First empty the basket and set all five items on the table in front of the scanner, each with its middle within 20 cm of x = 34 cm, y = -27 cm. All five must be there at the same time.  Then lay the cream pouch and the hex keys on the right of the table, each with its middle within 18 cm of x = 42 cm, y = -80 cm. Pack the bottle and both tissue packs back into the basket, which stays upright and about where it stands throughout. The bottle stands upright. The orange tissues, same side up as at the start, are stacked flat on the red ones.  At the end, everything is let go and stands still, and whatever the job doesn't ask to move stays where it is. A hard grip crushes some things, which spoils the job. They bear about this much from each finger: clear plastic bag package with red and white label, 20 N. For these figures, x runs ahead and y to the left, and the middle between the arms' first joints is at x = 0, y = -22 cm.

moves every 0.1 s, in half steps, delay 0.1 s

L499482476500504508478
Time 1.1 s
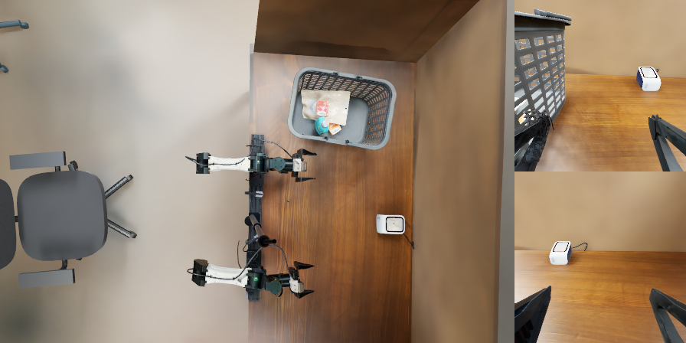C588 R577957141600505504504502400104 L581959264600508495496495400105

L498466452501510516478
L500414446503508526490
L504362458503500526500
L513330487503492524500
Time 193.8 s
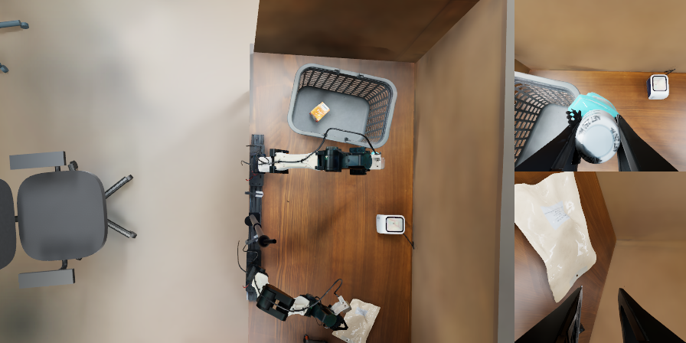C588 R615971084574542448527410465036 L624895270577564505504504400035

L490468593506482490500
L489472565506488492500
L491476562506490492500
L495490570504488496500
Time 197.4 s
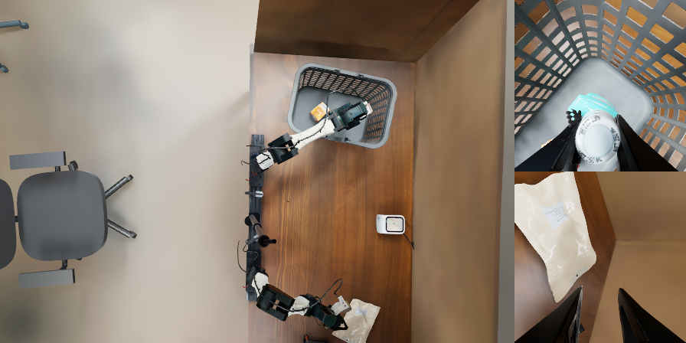C588 R615971084574542448527410465036 L623958322549584525545501411035

L490534506496498506500
L490530506496498506500
L492526506496498504500
L492526506496498504500
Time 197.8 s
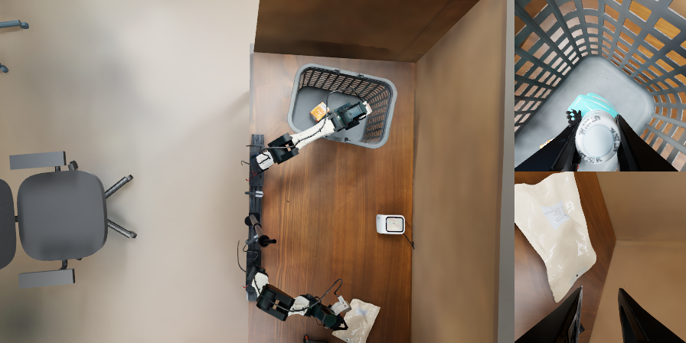C588 R615971084574542448527410465036 L623958322549584526545501411035

L490526504496498506500
L492522504496498506500
L496518502
L496514500
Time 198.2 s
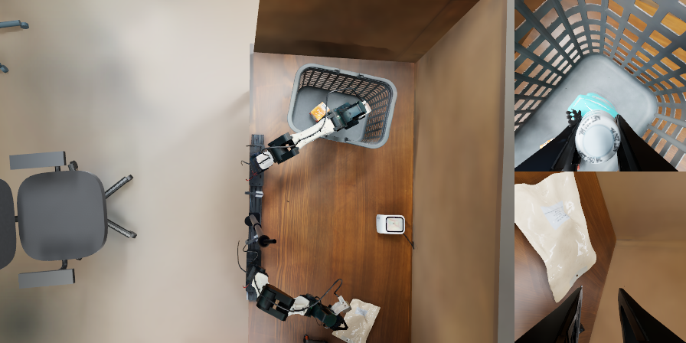C588 R615971084574542448527410465036 L622961323547585525546501411035

L496508500
L498504498
L498504498
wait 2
L500502498498500500524
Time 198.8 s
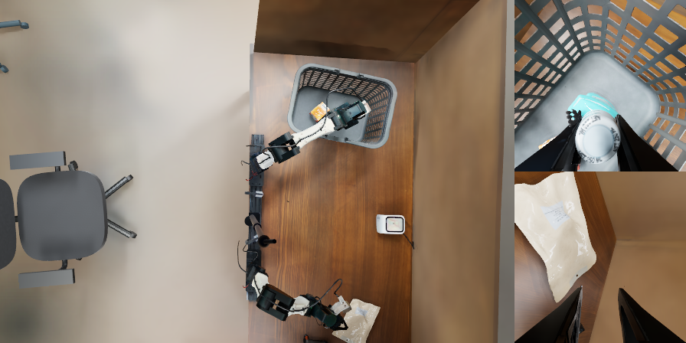C588 R615971084574542448527410465036 L621961323546585525546501411035

L500500498498500500524
L500500500500500500512
hold
hold
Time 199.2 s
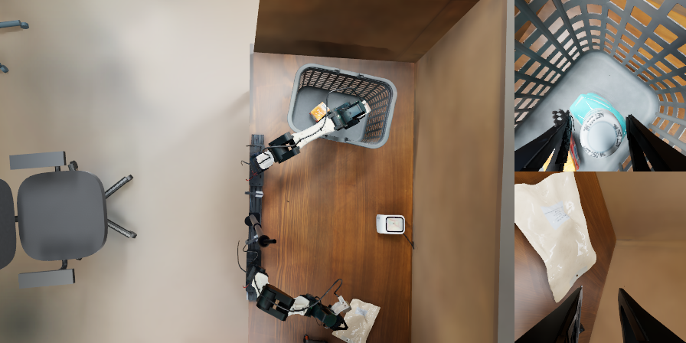C588 R615971084574542448527410465036 L621962323546585525546500411058

hold
L500470500
L500440500
L500390500
L500354500506500490500
L482348491506500490500
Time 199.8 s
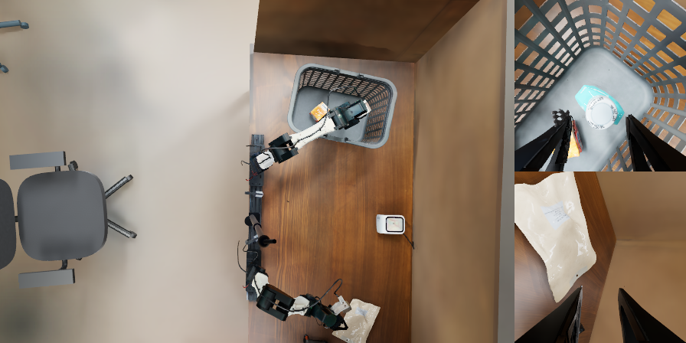C588 R615971084574542448527410465036 L618950321542588522546500411058

L469348483506500490500
L459364478506500490500
L459370476507500486500
L473406483507500486500
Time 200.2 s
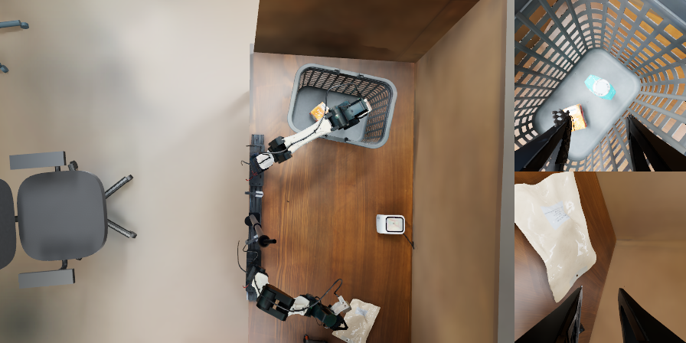C588 R615971084574542448527410465036 L611932318541588522546500411058

L488434491507500486500
L496458494506500490500
L496468496504500494500
L498468496504502492500
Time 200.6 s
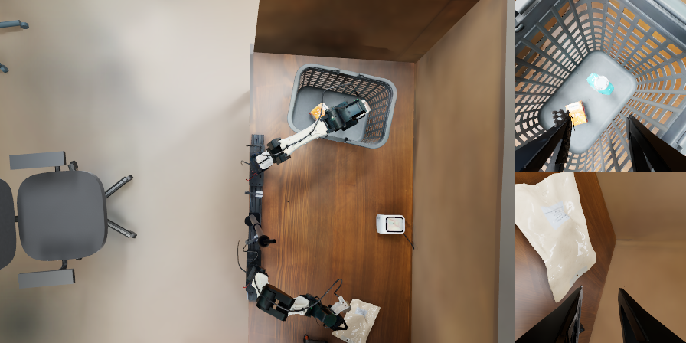C588 R615971084574542448527410465036 L610928317543587523547500412058

L500468498506502492500
L500478498504502494500
L500478498504500494500
L500484496
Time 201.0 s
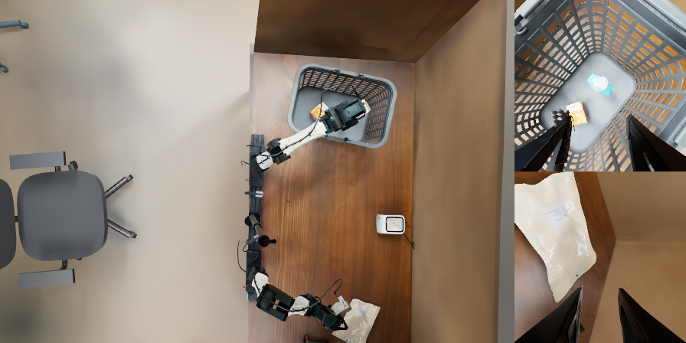C588 R615971084574542448527410465036 L610925317545586524547500412058

L500488498
L500494500
hold
hold
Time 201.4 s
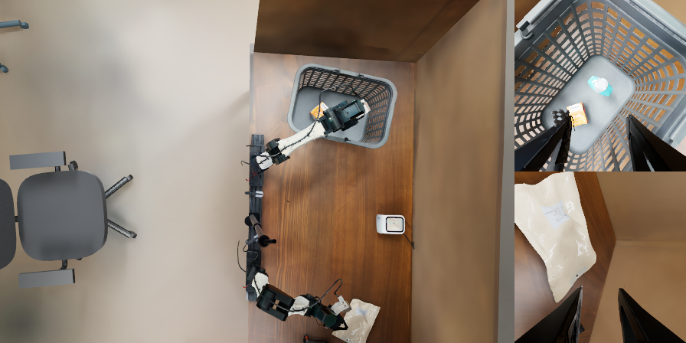C588 R615971084574542448527410465036 L609924317546585524547500412058

hold
hold
hold
hold
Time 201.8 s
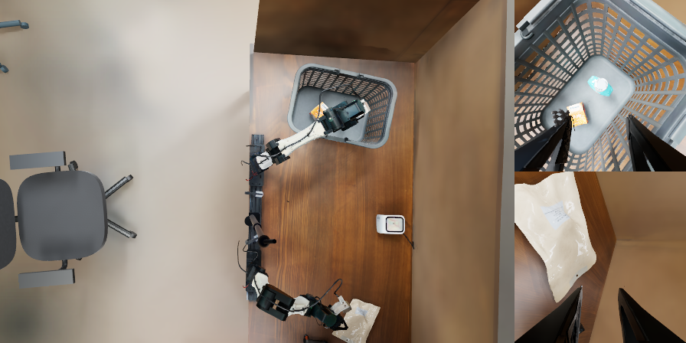C588 R615971084574542448527410465036 L609924317546585524547500412058

hold
hold
hold
hold
